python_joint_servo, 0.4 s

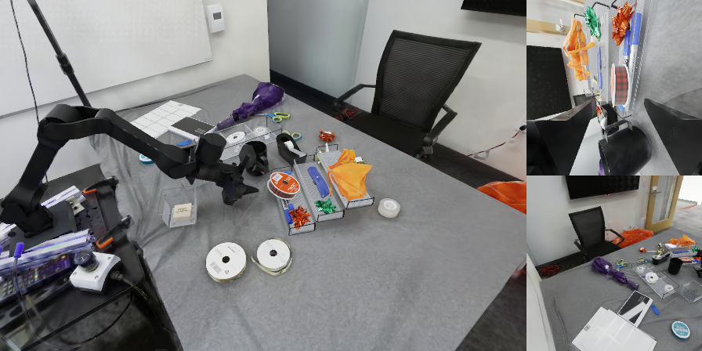R joints -25 136 85 22 -3 88, 571 -249 81, 82 -31 -48, -45 16 -88, 73. Camera 271 -740 606, 40 63 -66, 82 -58 -5
arm.servo_j([-0.428, 2.375, 1.489, 0.392, -0.058, 1.535])
arm.gripper.move(0.073)

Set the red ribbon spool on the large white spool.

arm.servo_j([-0.428, 2.384, 1.497, 0.403, -0.059, 1.551])
